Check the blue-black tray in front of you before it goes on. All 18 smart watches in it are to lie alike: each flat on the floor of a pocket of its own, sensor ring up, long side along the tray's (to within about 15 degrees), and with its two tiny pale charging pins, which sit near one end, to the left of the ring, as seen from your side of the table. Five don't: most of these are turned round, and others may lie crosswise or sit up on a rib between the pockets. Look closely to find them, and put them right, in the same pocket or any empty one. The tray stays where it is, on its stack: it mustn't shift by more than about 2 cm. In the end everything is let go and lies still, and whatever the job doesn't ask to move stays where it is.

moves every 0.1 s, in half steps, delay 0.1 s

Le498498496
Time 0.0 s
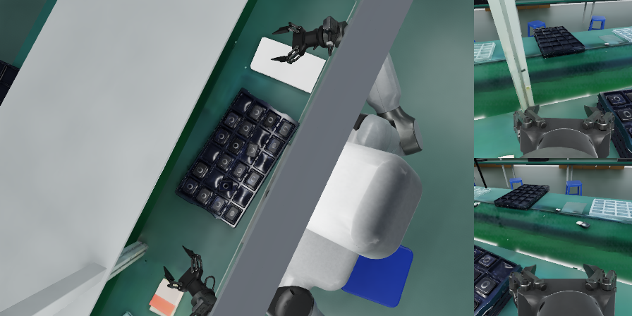C586 R529822368419559504507502600090e628801282 L448820191442558557569496573089e575777125

L500502500496504500500e490494489
L501502502491510500500e480490477
L503504501489514501500e470482466
L500504500485518501500e463474456
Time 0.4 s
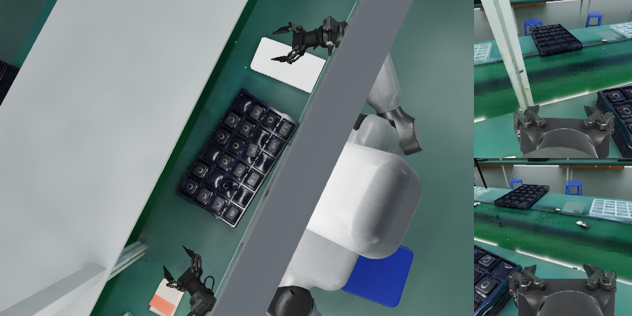C586 R529822368419559504507502600090e628801282 L448820192445561558573500569089e571774121

L502508499482522500500e448470450
L501506502480526501500e439464445
L501508502477530503500e429456442
L500508504474534502500e415452441
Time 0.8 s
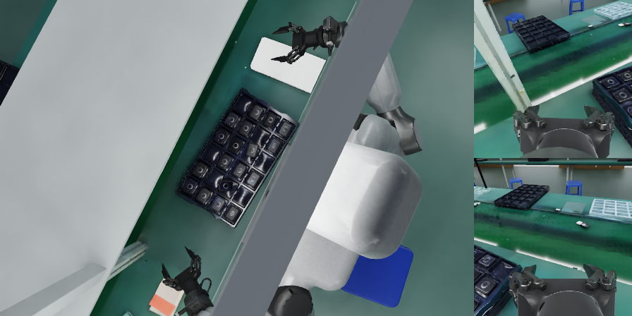C586 R529822368419559504507502600090e628801282 L448821193456569558584510553089e559767111

L500510509474536502500e404446445
L498510510472538503500e394442452
L503510514470542502500e384438459
L503510519470544502500e373434469
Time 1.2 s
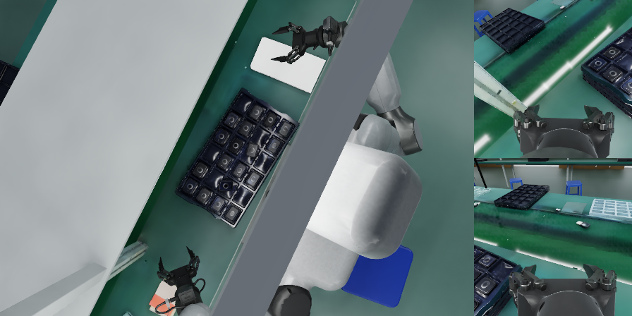C586 R529822368419559504507502600090e628801282 L448823196471580553595519524089e537756101

L503510523470544503500e367432483
L504512527470546503500e362432497
L508512534470550503500e355434514
L511512539470550503500e352438531
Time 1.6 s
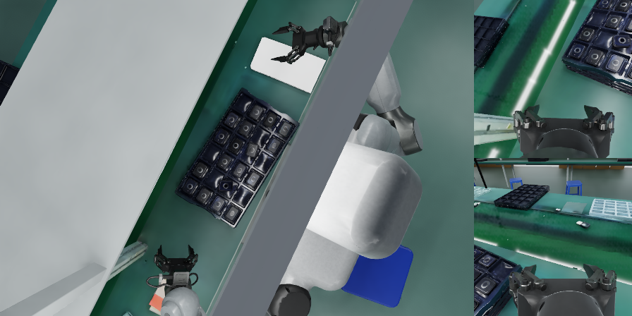C586 R529822368419559504507502600090e628801282 L449825202485589542596523486089e509742100

L514514547472552503500e353442546
L519516551474552502500e358448564
L525516555475552503500e365456578
L529516555475552503500e373460592
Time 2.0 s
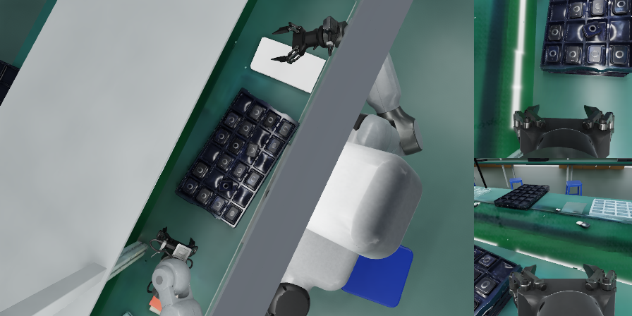C586 R529822368419559504507502600090e628801282 L454828213496596527583518448089e480731112

L535518561479550503500e381468603
L540520563481550503500e393476613
L548518561481550503500e406484620
L552518564484548504500e419490625
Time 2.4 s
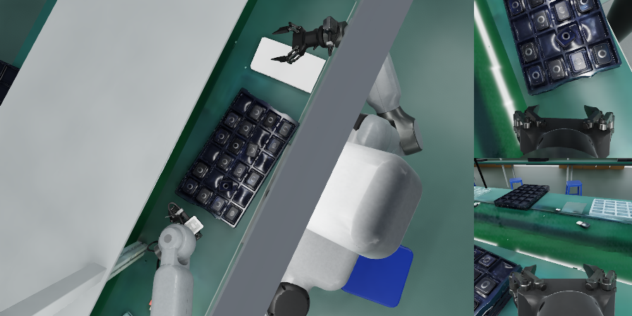C586 R529822368419559504507502600090e628801282 L462832226501599513558510419089e457725135

L557518561486546503500e432496625
L560518558487544502500e447500622
L561516555492540502500e457504617
L562514549492538502500e470508611
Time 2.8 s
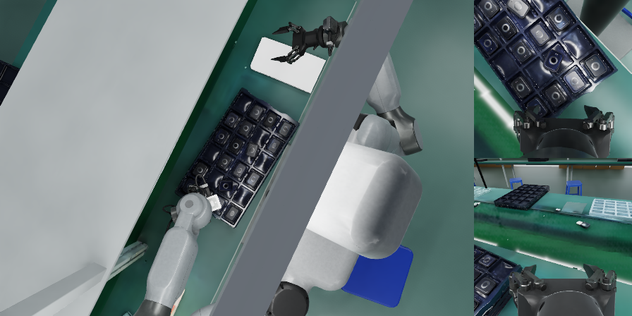C586 R529822368419559504507502600090e628801282 L475835238502600504529503404089e445725160

L562512543492534502500e478510605
L558510541496530500500e486510594
L553510534496526500500e493510581
L547508528496522502500e497510571
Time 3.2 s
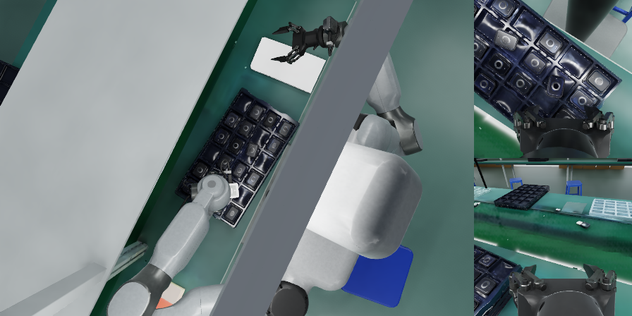C586 R529822368419559504507502600090e628801282 L487838246502600499507499400089e441726179

L539506521498518501500e500508554
L529504513499514498500e500506536
L515502508500508500500e501504520
L505500506e501502511
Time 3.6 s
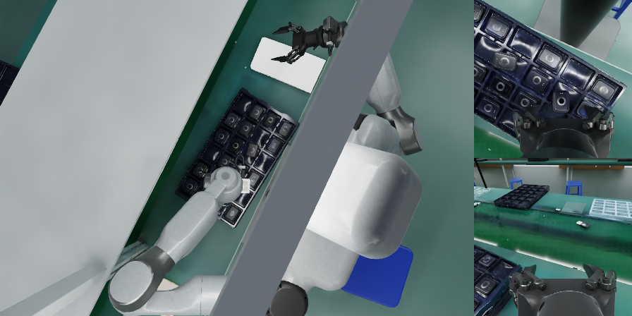C586 R529822368419559504507502600090e628801282 L493839249501600498497498400089e441728188

L504500503
hold
hold
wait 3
L499504498500500500460
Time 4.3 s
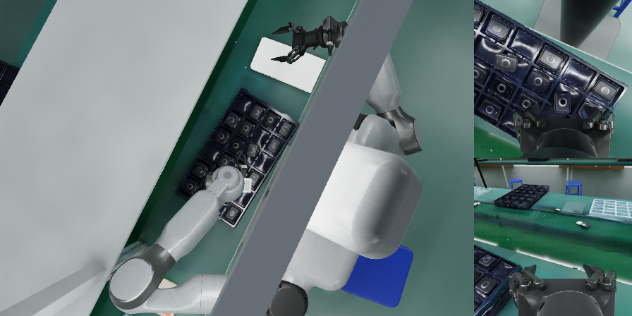C586 R529822368419559504507502600090e628801282 L493839250501600498497498400089e441728189

L498508496500502500460
L496512497500502500466
L496510497499502498485
L496510497500502500494
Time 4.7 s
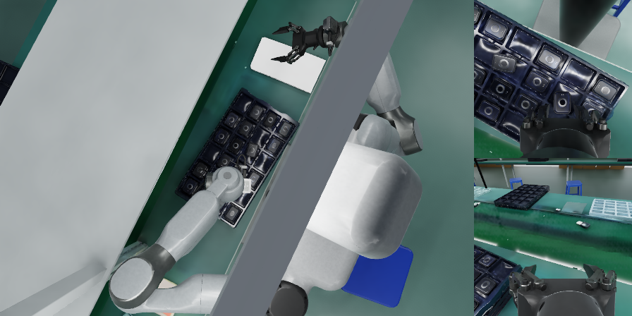C586 R529822368419559504507502600090e628801282 L493840250501600498495498400046e441729189

L496512497
L497512495500502500500
L498510496
L496510497
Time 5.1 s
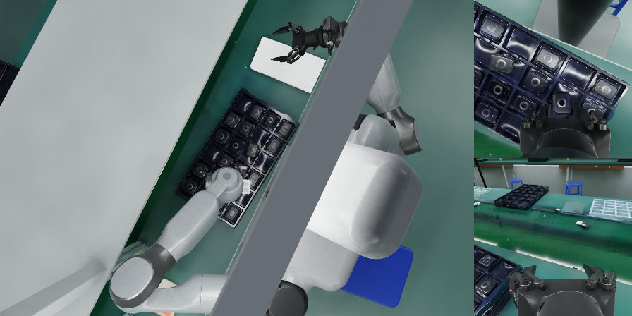C586 R529822368419559504507502600090e628801282 L493842249501600498494498400045e441729189

L499512498
L499514498
L499510498
L499510498
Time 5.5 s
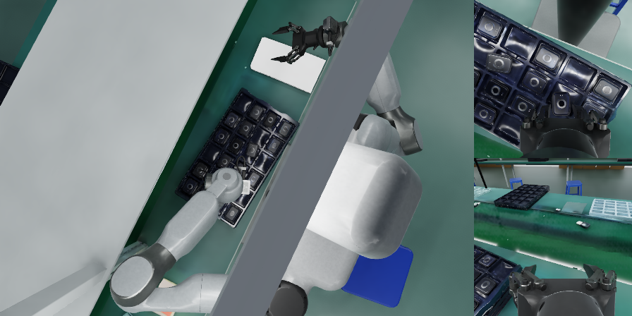C586 R529822368419559504507502600090e628801282 L492844249501600498494498400045e441731189

L498512501
L500514500
L500510500
L499510498
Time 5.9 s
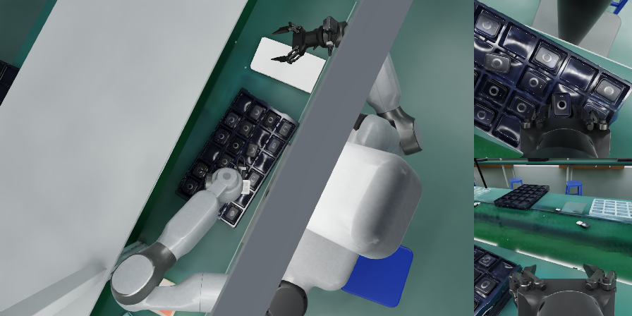C586 R529822368419559504507502600090e628801282 L493846249501600498494498400045e441732189

L497510499
L499508498
L500508500
L500512500
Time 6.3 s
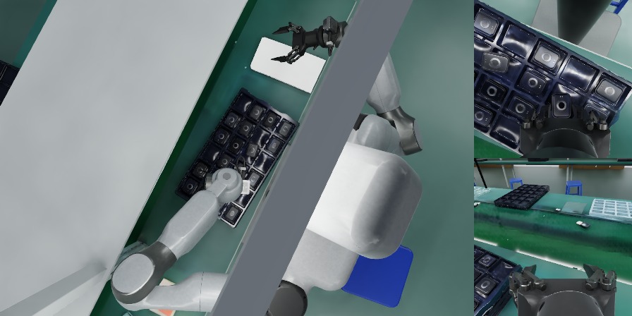C586 R529822368419559504507502600090e628801282 L492847249501600498494498400045e441733190

L499510498
L499510498
L500510500
L500508500
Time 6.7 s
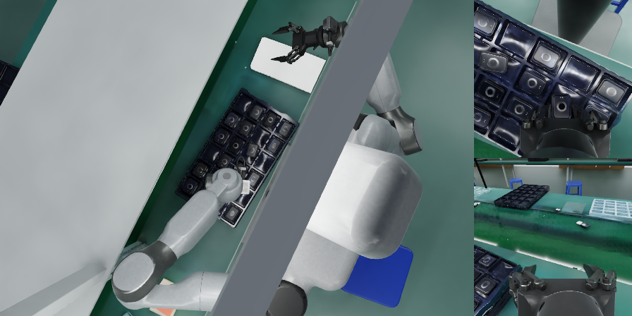C586 R529822368419559504507502600090e628801282 L492849249501600498494498400045e441734190

L499506498
L497504499
L499502498500500500485
L500502500500500500485
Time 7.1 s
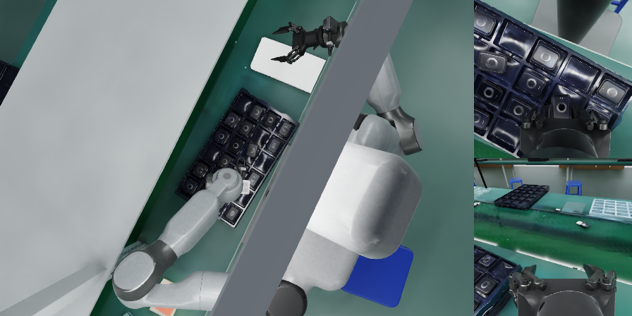C586 R529822368419559504507502600090e628801282 L492850249501600498494498400040e441734190

L500502500500500500489
L500502500500500500491
L500502500500500500491
L500500500500500500491
L500496500
L500492500
L500482500
L498476501
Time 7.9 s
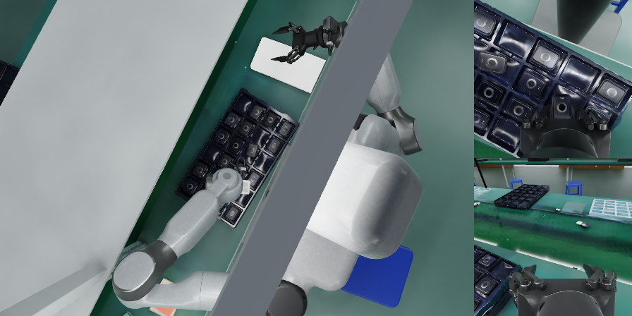C586 R529822368419559504507502600090e628801282 L493849249501600498494498400039e441733190

L498468501500516500490
L498464501500534500490
L496476502501560502490
L497492499501582502490
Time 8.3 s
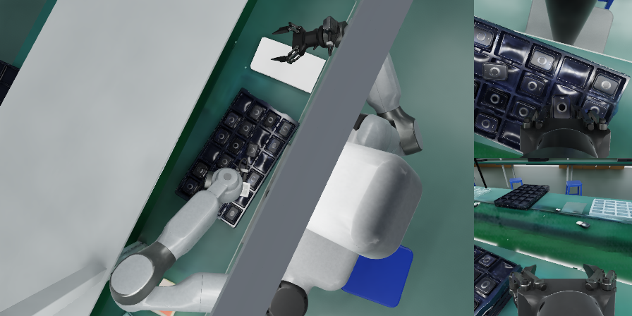C586 R529822368419559504507502600090e628801282 L493843249501600498468498405039e441726191

L497498495498598501490
L497496495498606501490
L496496496499608503490
L496498496499608503490e505472506
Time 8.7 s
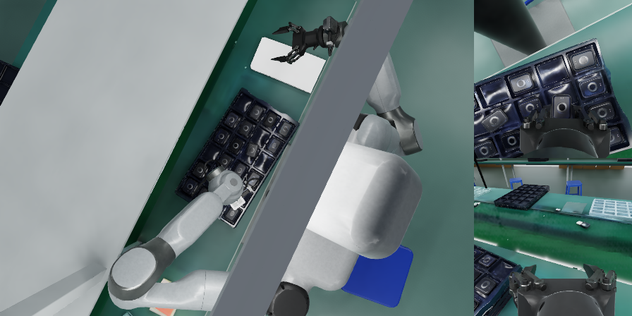C586 R529822368419559504507502600090e628801282 L493843248499600499410498456039e443717196

L497498495498608501490e505476502
L497498495500606500490
L494496496499598503490
L496498496498588501490e527436545
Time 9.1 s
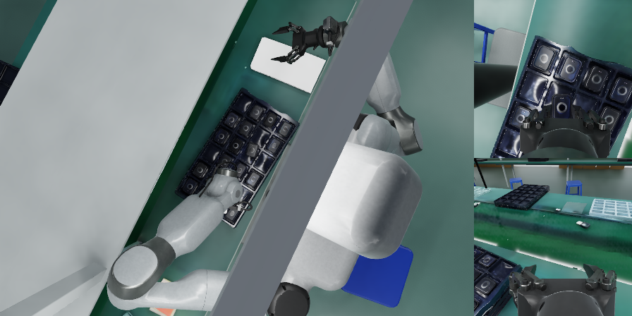C586 R529822368419559504507502600090e628801282 L492843247498600500406498534039e445710199

L500498496500548500490e532430556
L492496488498510505490
L503498487
L507498492
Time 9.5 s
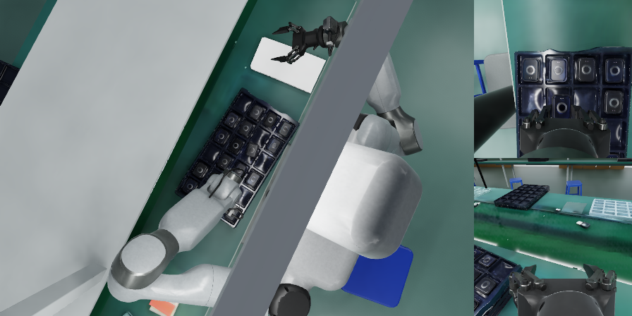C586 R529822368419559504507502600090e628801282 L493843246497600500415498552039e448703205

L506498495e514478520
L503498496e514478520
L495498498
hold
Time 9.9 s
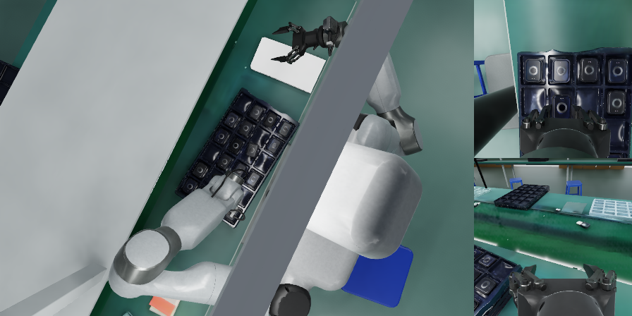C586 R529822368419559504507502600090e628801282 L493843245497600500415498553039e449701207

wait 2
L501502502
L501508502
L502512499
L500508500
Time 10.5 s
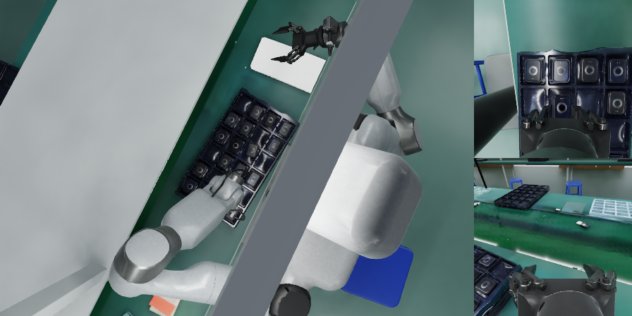C586 R529822368419559504507502600090e628801282 L494844245497600500415497553039e449702207

L500508500
L501510502
L500512500
L500510500
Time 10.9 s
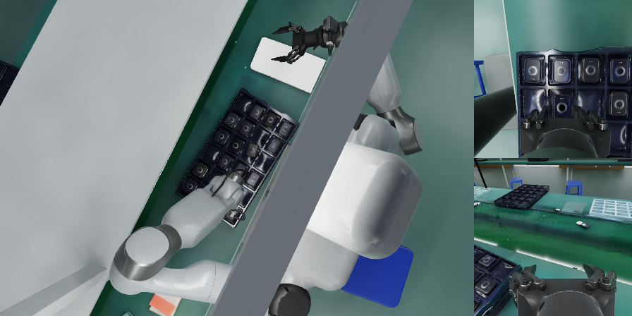C586 R529822368419559504507502600090e628801282 L494846245497600500415498553039e449704208

L498508501
L498508501
L500512500
L500514500
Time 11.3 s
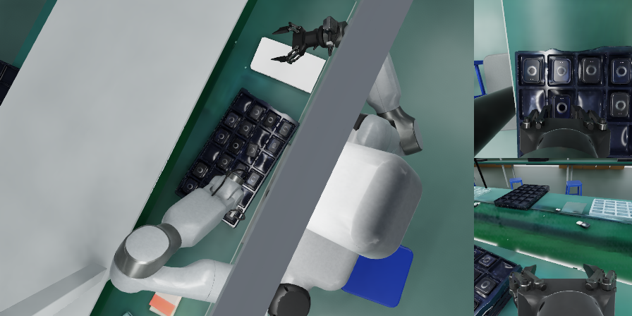C586 R529822368419559504507502600090e628801282 L494848245497600500415497553039e449705209

L500510500
L498508501
L500510500
L500508500
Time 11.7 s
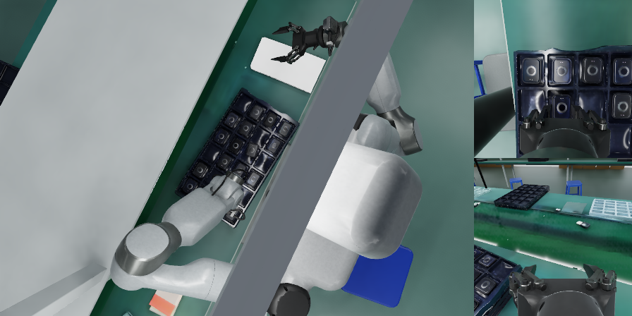C586 R529822368419559504507502600090e628801282 L494849245497600500415497553039e448706209

L500506500
L499504503
L498502501500500500514
L498502501500500500506
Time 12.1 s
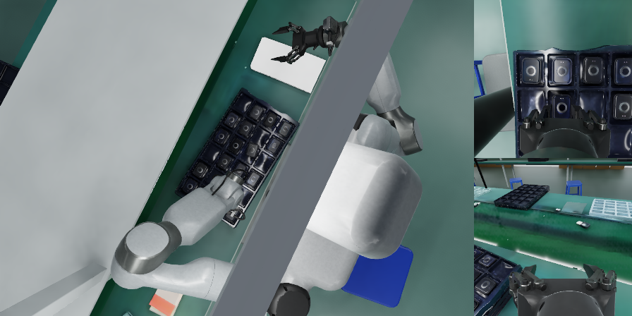C586 R529822368419559504507502600090e628801282 L494850245497600500415498553041e448707210

hold
hold
hold
hold
